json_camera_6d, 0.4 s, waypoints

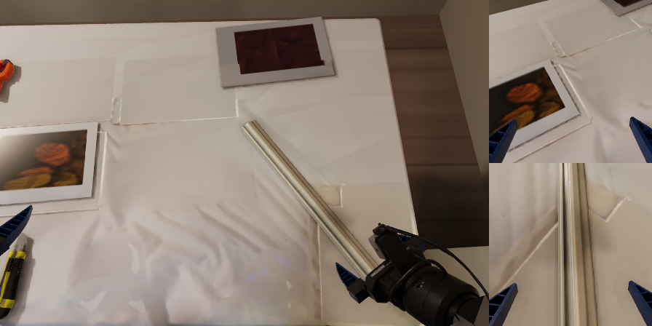R 235 181 774, -35 -19 92, 82 -54 20, 102. L -413 67 649, 33 -47 82, 93 33 -19, 102. Camera 841, -3 -40 -92
{"right": {"position": [0.235, 0.181, 0.774], "rotation": [-0.456, -0.821, -0.344, 0.819, -0.539, 0.200], "gripper": 0.102}, "left": {"position": [-0.413, 0.067, 0.649], "rotation": [0.176, -0.819, -0.546, 0.926, 0.325, -0.190], "gripper": 0.102}}

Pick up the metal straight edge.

{"right": {"position": [0.239, 0.186, 0.779], "rotation": [-0.456, -0.821, -0.344, 0.818, -0.539, 0.200], "gripper": 0.068}, "left": {"position": [-0.413, 0.067, 0.649], "rotation": [0.176, -0.819, -0.546, 0.926, 0.325, -0.190], "gripper": 0.102}}
